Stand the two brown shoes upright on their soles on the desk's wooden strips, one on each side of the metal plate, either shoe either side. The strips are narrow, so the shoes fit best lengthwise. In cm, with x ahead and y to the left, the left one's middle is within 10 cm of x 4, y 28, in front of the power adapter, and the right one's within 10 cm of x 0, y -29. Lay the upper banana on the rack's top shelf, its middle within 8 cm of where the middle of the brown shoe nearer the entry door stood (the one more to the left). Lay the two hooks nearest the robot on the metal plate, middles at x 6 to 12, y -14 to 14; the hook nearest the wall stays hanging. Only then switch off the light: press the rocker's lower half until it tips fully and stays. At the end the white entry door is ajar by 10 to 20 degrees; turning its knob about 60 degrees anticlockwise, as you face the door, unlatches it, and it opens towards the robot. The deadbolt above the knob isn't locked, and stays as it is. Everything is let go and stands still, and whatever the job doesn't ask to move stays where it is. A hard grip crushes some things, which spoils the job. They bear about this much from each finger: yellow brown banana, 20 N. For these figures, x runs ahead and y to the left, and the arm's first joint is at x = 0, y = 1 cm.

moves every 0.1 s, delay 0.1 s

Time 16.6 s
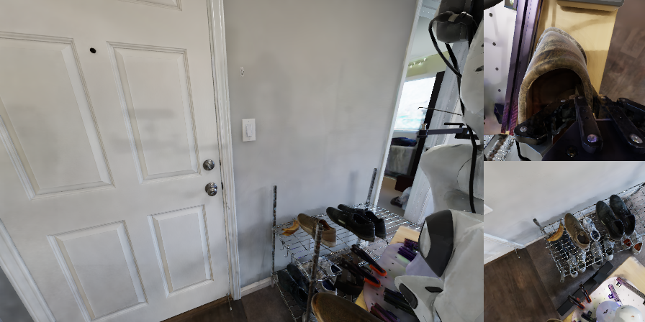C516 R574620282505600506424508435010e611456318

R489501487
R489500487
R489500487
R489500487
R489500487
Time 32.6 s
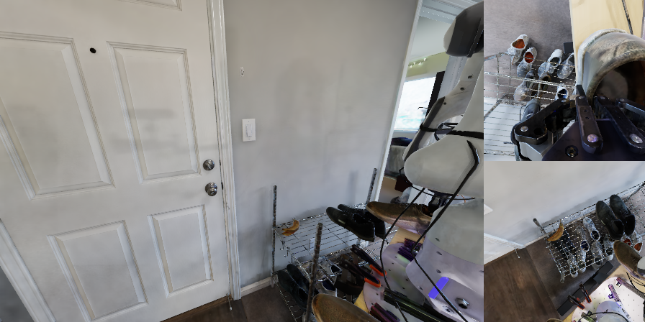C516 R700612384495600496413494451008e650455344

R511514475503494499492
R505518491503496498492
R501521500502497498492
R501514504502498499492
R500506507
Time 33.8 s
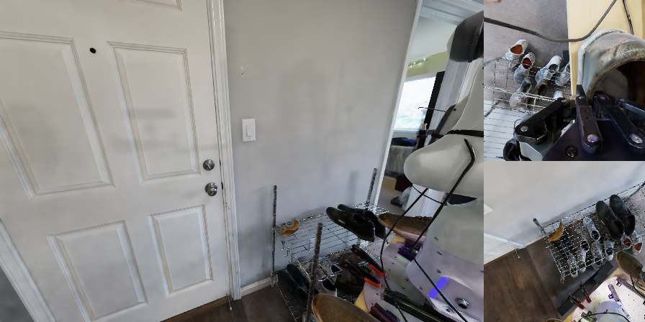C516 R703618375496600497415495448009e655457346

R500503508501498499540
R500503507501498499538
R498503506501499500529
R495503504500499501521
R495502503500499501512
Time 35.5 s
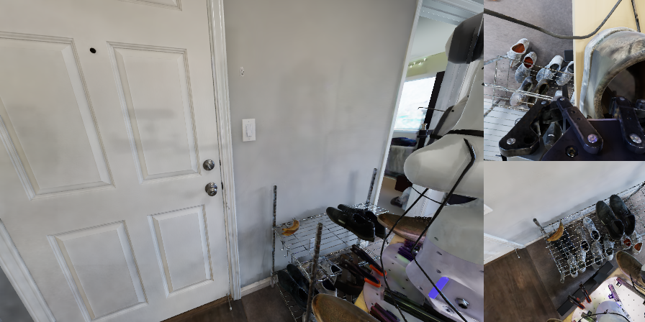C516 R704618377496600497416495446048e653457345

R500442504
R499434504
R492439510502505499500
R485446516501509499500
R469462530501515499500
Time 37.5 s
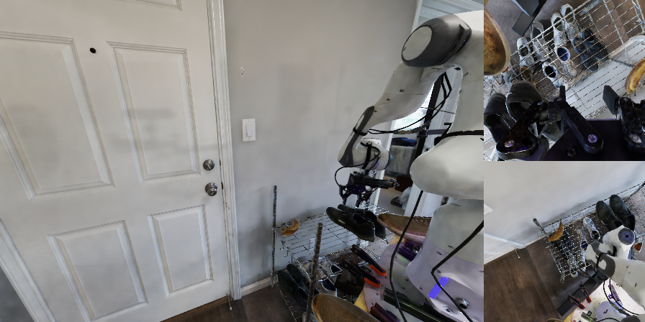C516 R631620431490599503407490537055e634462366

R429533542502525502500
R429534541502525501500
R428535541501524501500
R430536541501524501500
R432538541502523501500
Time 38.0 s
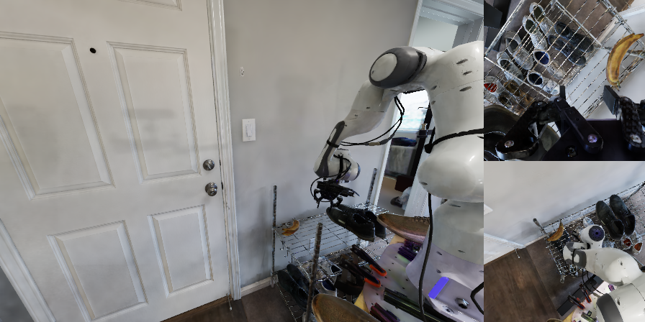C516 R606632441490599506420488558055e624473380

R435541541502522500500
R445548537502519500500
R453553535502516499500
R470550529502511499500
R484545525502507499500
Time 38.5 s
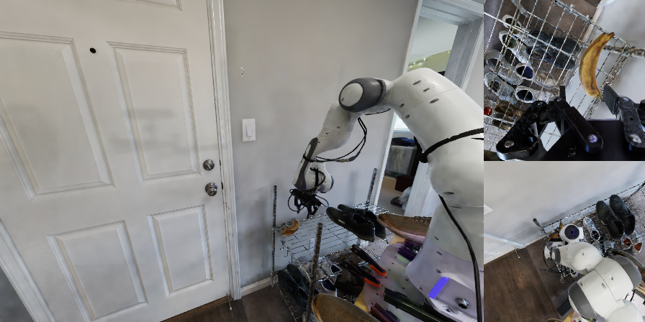C516 R584650450491599508433488573055e609489391

R494528521502505500500
R499512518502504500500
R499499515502503500500
R499492512502503500500
R499489510502503500500
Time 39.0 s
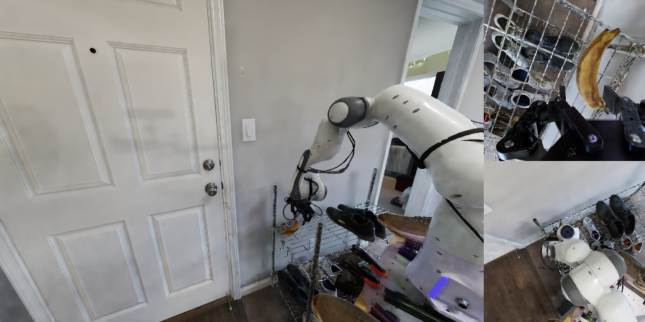C516 R583659453491599509434488574055e605499396

R499490509502503500500
R499491506
R499492503
R499493500
R500495498
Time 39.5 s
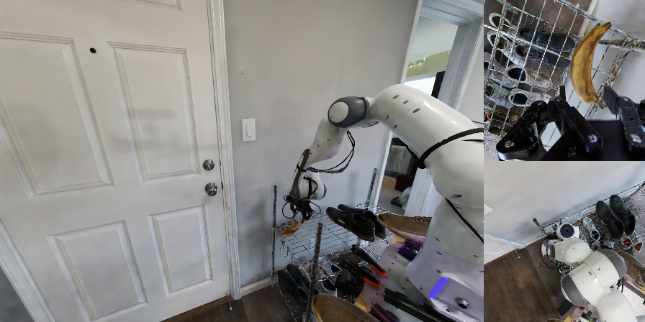C516 R583657456491599511437486576055e605499396

R501498497
R502499495
R502500495
R502500496
R501500498
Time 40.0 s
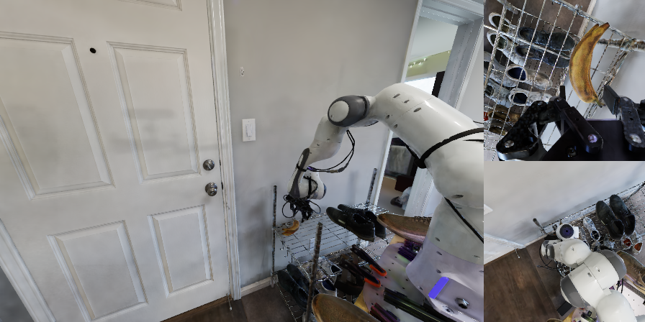C516 R583657455492599511437486576055e605498395

hold
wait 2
R496510500
R493520499
R489532499
R486544500
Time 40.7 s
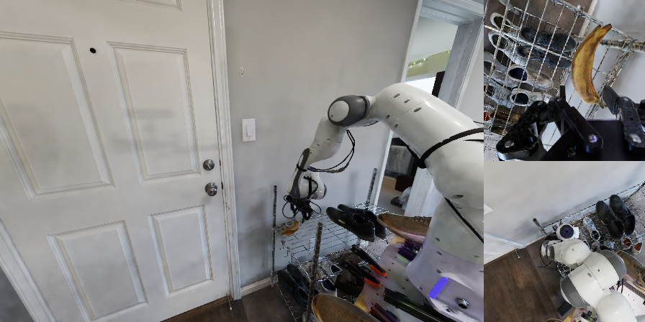C516 R583658453492599510436487576055e604500396

R486548504
R487548508
R489544510
R490539512
R491529511
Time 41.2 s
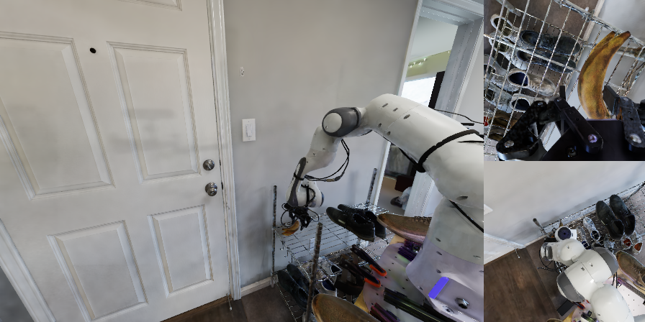C516 R581671452493599509436488576055e602508398

R492521510
R494516507
R495513506
R495511505
R495510504
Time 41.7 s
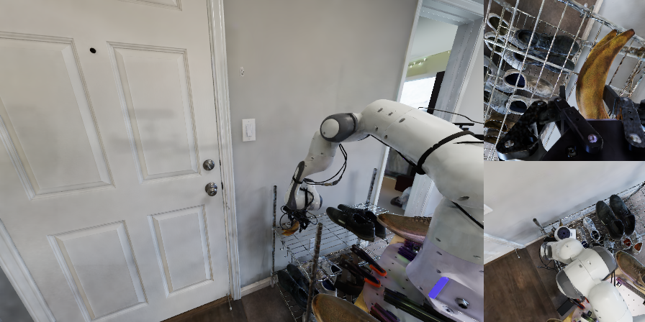C516 R579674454492599510436487576055e601513400

R497507503
R498504502
hold
hold
R501498500
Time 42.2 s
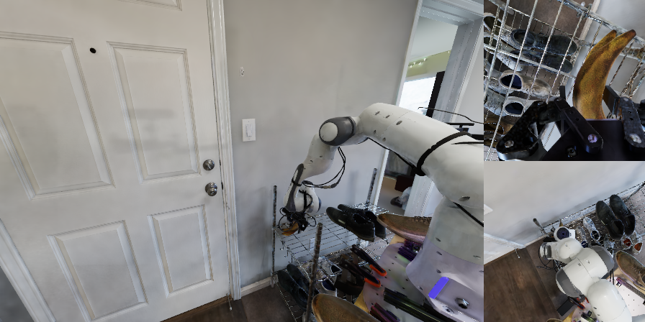C516 R578676455492599511436486576055e601516400

R501498499
R501498499
R501498498
R500498498
R500498498
R501498498
R501498498
R501498498
R501498498
R501498498
R501498499
R501498499
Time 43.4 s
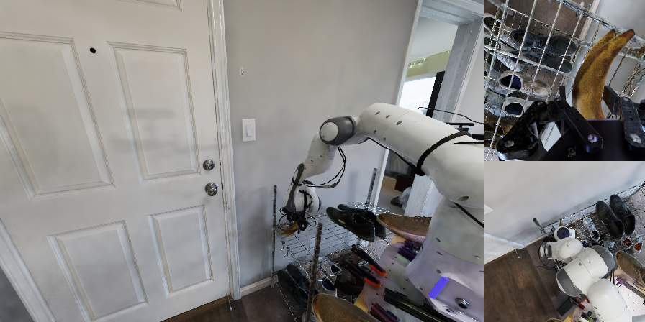C516 R578676455492599511437486576055e601516400

R501498500
hold
hold
hold
hold
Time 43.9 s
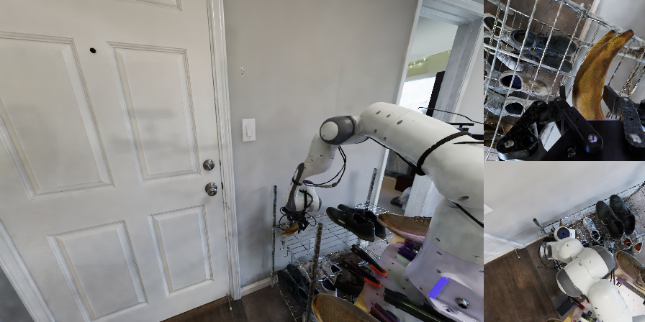C516 R578676455492599511437486576055e602515400

hold
R501501500499500500481
R501501500499500500481
R500501500499500500484
R500501500499500500493
hold
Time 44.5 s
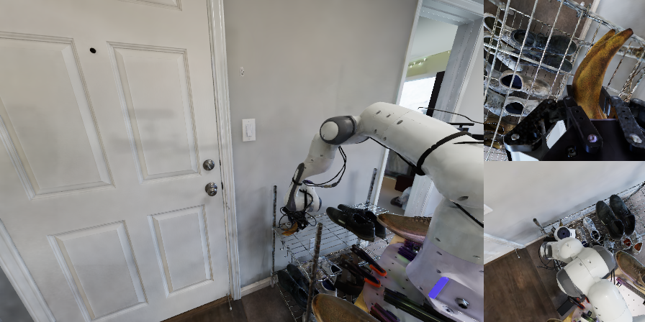C516 R579676455492599511437486576036e602515400

hold
hold
hold
hold
hold
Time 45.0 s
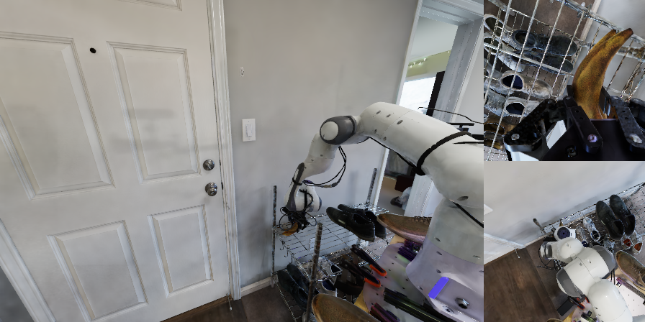C516 R579676455492599510437487576036e602515400

hold
R499491501
R500483501
R505473500
R510466498499500499500
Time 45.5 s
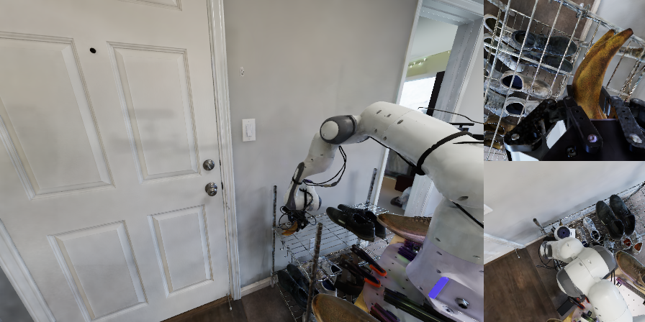C516 R579674456491599510437486576036e602513400

R527471494497500497500
R541478491495500495500
R554489489494500494500
R559498489493499494500
R560504489493499494500
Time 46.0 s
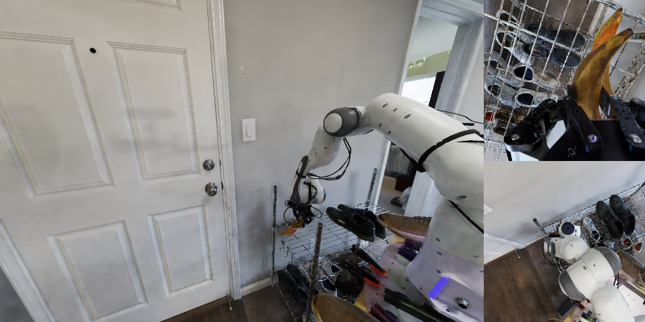C516 R592668455497600504437495577036e605507399

R559507491493499495500
R555511492494499495500
R551516494494499495500
R536523496496498496500
R522530498498498498500
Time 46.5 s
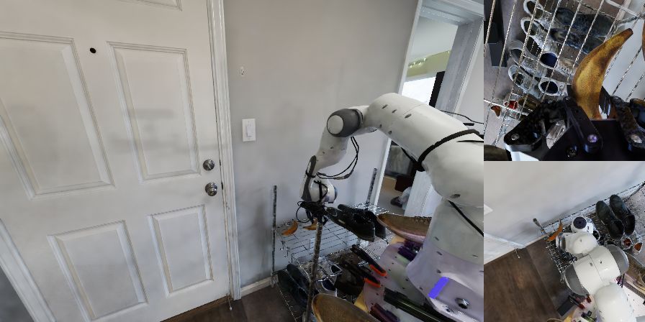C516 R614671451504600495437507578036e610508401

R507532502
R500531504
R497523507
R496516508
R496510509
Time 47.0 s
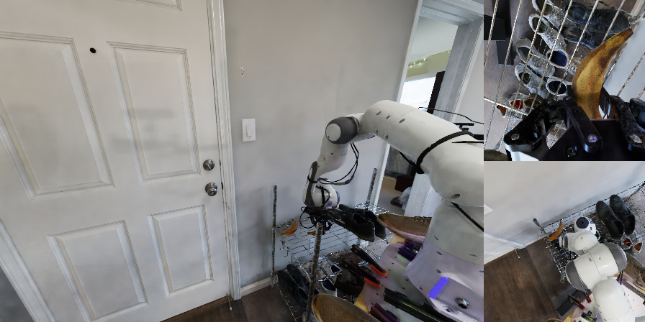C516 R617679450505600492437509577036e611513403

R496506508
R496505507
R496505506
R496505505
R498504504
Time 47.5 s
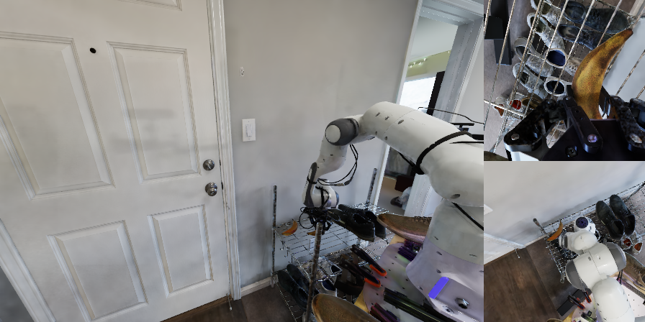C516 R617680451505600493436508577036e611515404

R499503503
R500502501
hold
hold
hold
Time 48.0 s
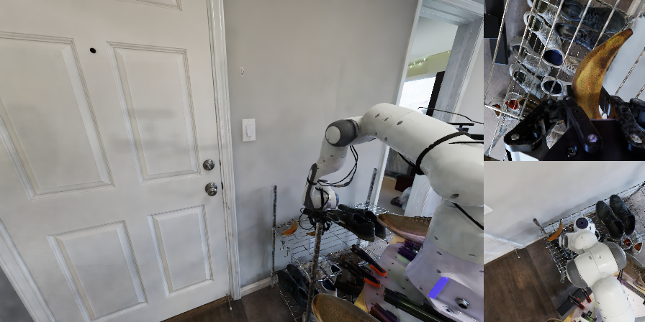C516 R616681452504600495436507576036e611516404

hold
R500498500500500499519
R500498500500500499519
R500498500500500499517
R500499499500500499508
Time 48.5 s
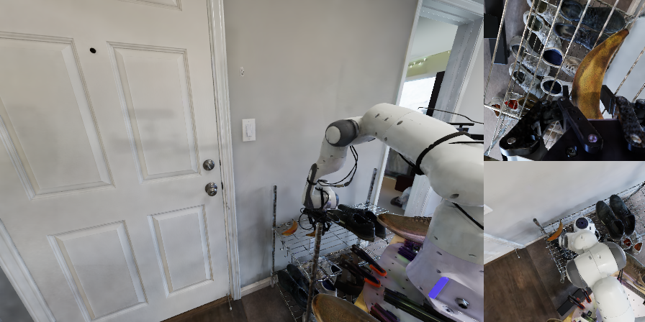C516 R616681452504600495436507576055e611516404

hold
hold
hold
R501499499
R502499499
R503499499
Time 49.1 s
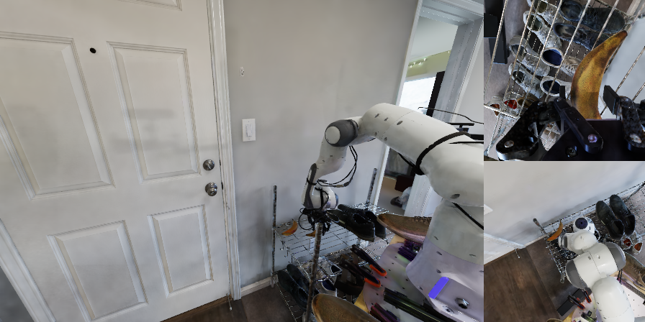C516 R616681452505600495435507576055e611516404

R502499499
R500488499
R499476499
R493460497500502499500
R487447494501503499500
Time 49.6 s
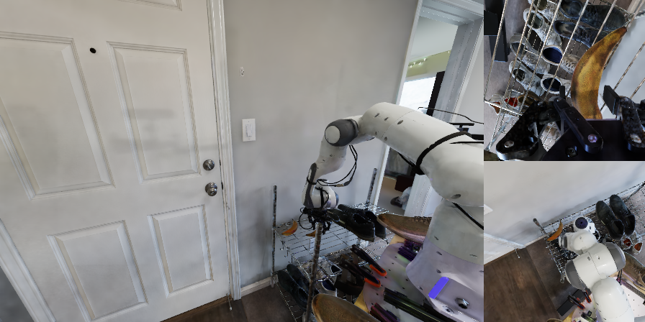C516 R617678453506600496436507576055e608513402

R470443485504506496500
R456444475506509493500
R446453467508510490500
R441461463509511489500
R443470463510511488471
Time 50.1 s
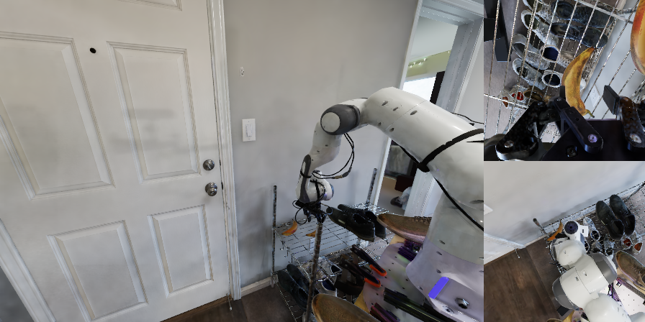C516 R602660448515599503443506582055e592501388

R448476465510511488471
R452481466510511488474
R453485466509512488483
R450492462509513487492
R447498459509513485500
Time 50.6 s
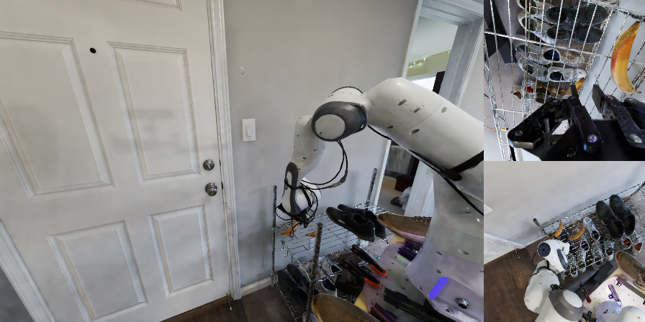C516 R580652434531594513455503589026e568500359

R446507456509513484500
R444515457509512483500
R455526468508510486500
R466534480506507488500
R483539495504504491500
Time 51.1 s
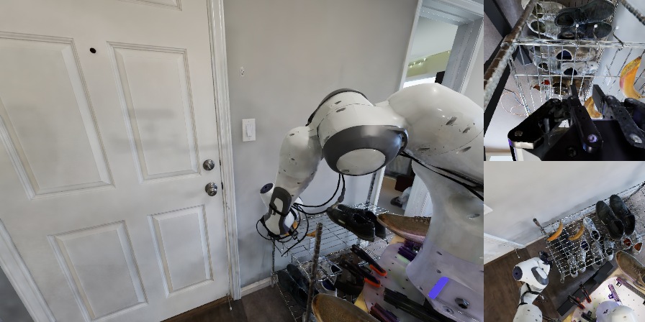C516 R561655414548586516468500595026e556509333

R493541505501503494500
R497532508499502496500
R497523505498501498500
R495516501497501500500
R494511498496501500500
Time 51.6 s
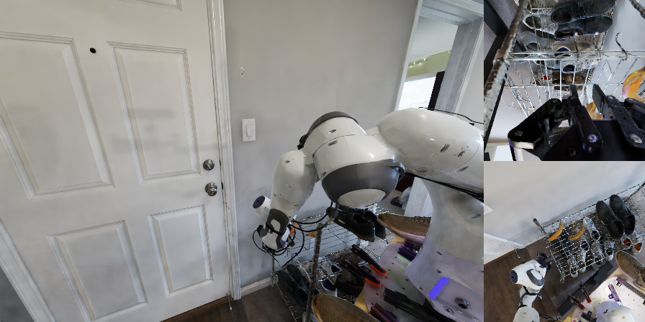C516 R561663416553583520469497595026e553520330

R493509496496502501500
R494509496496502501500
R495508497496501500500
R497505498
R499503499
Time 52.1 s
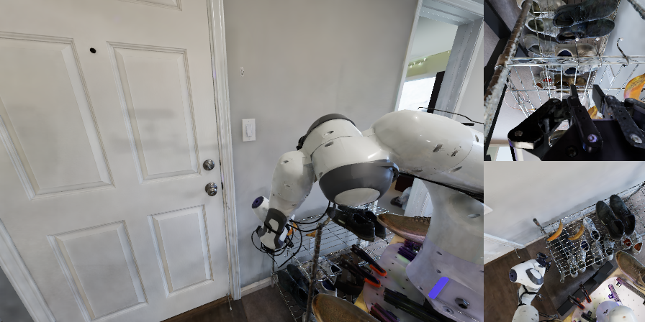C516 R559665415552584516471500596026e553521332

hold
hold
hold
hold
hold
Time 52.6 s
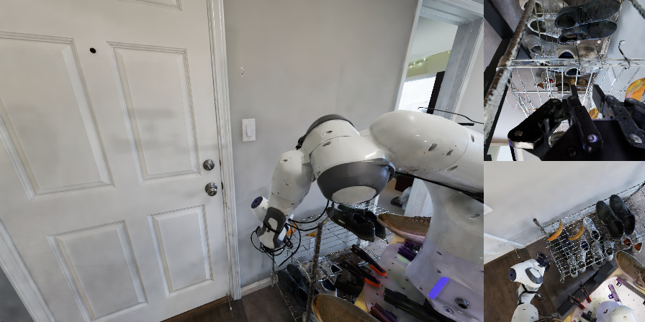C516 R559666415553584516470501596026e553522333

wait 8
R501498501
R501498501
R502498501
R501510501
R500522501
R499540501
R495555501
R495566502
R495572504501502503500
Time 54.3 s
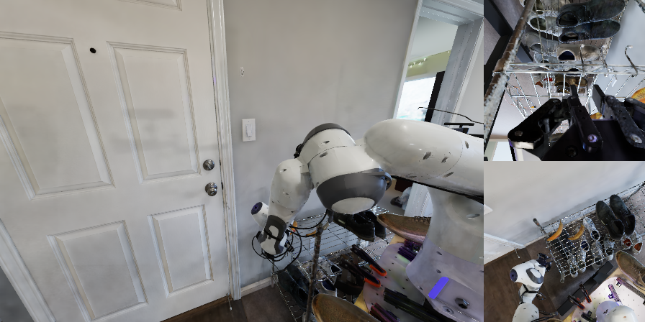C516 R560675414555582516468502595026e553530334

R496567506501503504500
R497560507501503505500
R496551506501503505500
R498543505501503505500
R496532503501503505500
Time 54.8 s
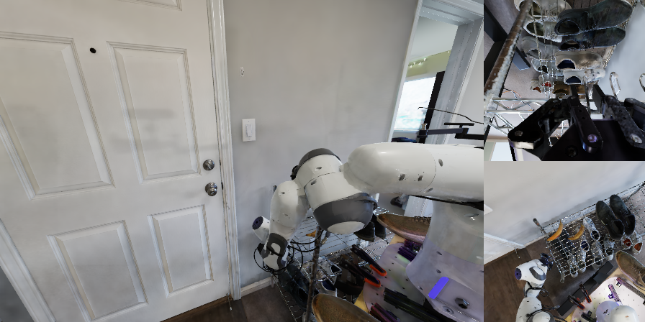C516 R563693416555582517468502595026e554544339

R493523501501503505500e505512516
R492516500500504505500e503506514
R492512499500504505500
R493509500500503504500
R494509499500503504500
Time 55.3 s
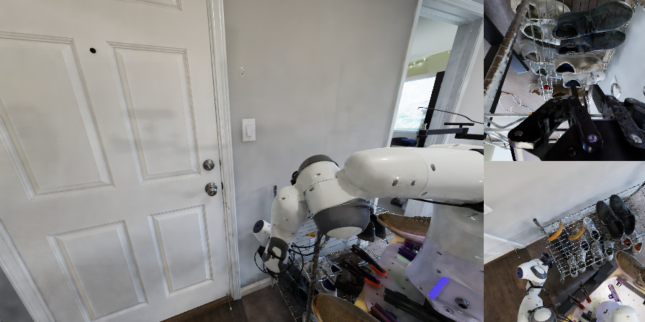C516 R562697416554583517469501595026e554548341

R496508499500502503500
R498506500
R499503500
hold
hold
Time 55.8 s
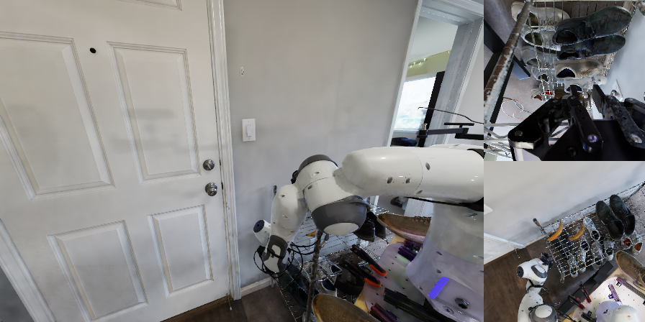C516 R561698416552584515471500596026e555548343

hold
hold
hold
R501499500500500500474
R501499500500500500474
R501499500500500500477
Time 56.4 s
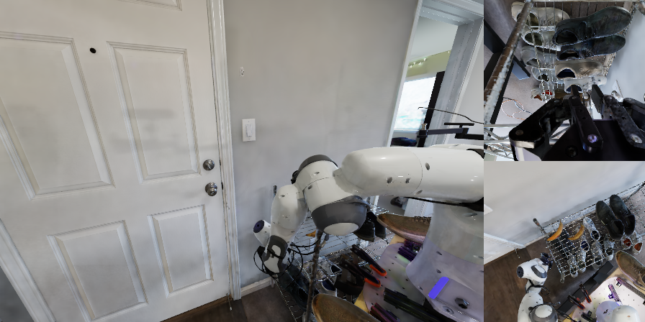C516 R561699416552584516471500596013e555548343

R501499500500500500486
R501499500500500500494
R501499500500500500494
R501499500500500500494
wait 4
R499489500
R497479499
R492469497
R486460494
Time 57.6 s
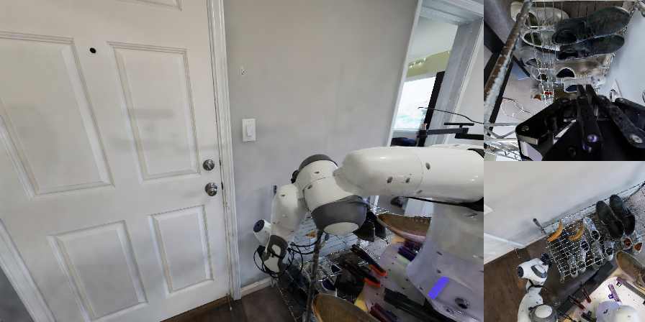C516 R560696417552584517471499596006e554544341

R483447492497495500494
R483437490494491501494
R494424491487480504494
R504415493481471508494
R516413492475467513494e530378541
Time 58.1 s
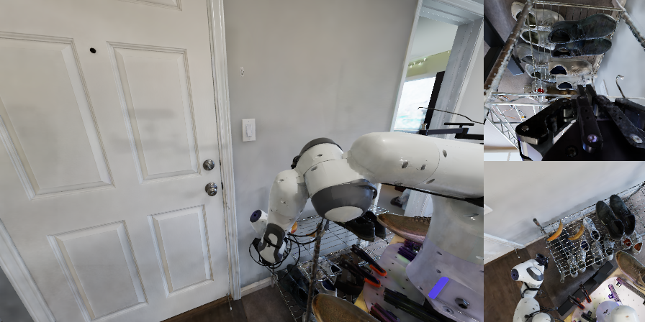C516 R554679418546587520455503589006e555529342

R523414488471466517494e551371561
R525420483468468520494
R524422483468469523494
R523427482470472524494
R523433482472474525494
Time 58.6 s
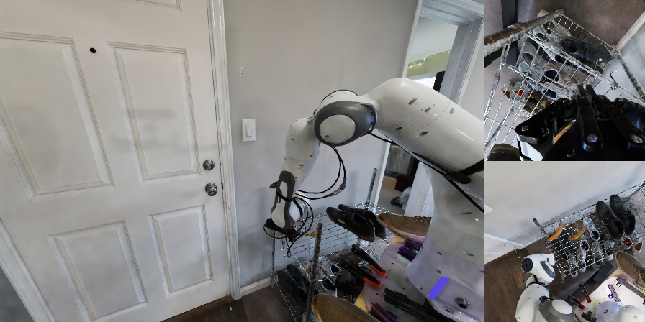C516 R563653416519598498421516559006e575493362

R526439479473474525494
R531444475472474525494
R536448469470475526494
R539450465469475528494
R542453460468475529494
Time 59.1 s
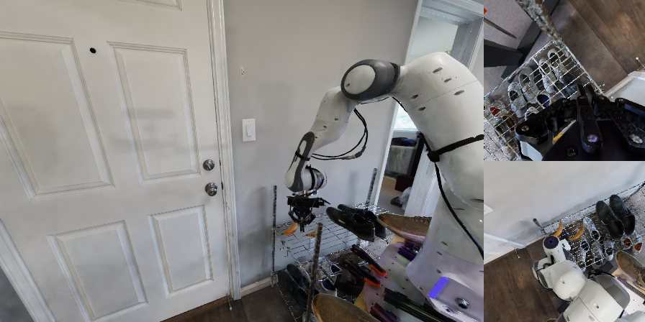C516 R576638410497595469405507529006e603477376

R542456457468475530494
R542460453469475531494
R541463451469475531494
R542466449470473530494
R545470447471471529494
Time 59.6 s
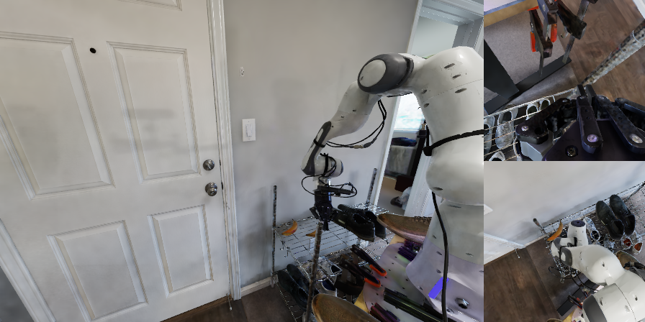C516 R595625392484572432403477499006e620474381

R548476444473469527494
R549480441475468525494
R549483438478467523494
R548485435480467521494
R545490433484470517494
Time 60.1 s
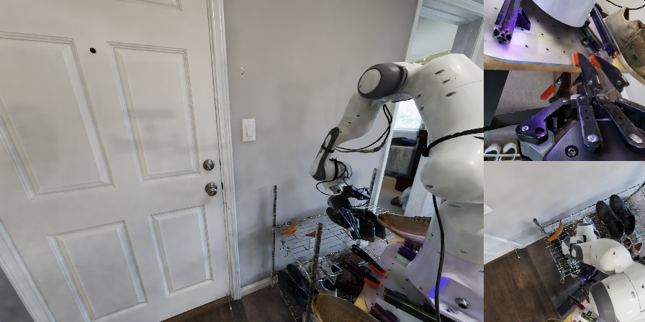C516 R614619369500545411420446473006e625477386

R541493432487473514494
R531500443492480509494e499500500
R523507455496487506494e499502502
R515511469499493504494
R511512478499497503494
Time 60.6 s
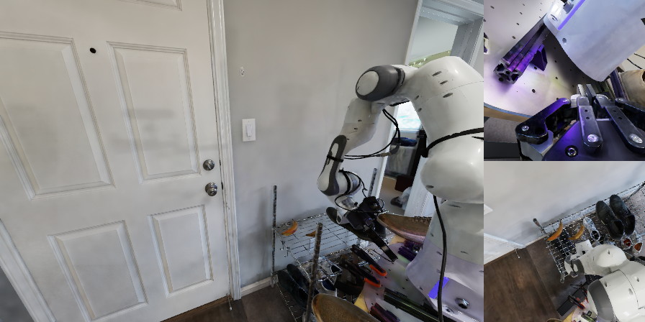C516 R625620348518536408435434462006e624479387

R508508488
R505505495
R504502500
R503500503
R503500503
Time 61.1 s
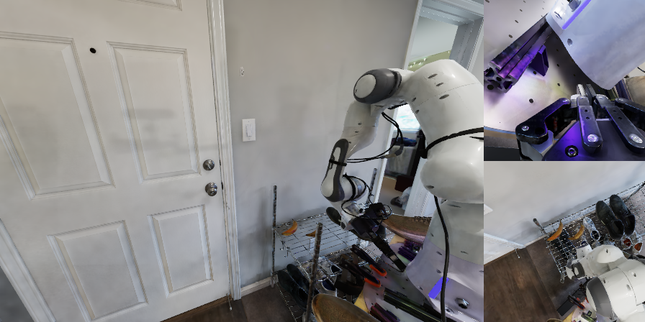C516 R627622344519535408436433461006e624480388

R503500503
R503500503
R502499503
R502499503
R501499503
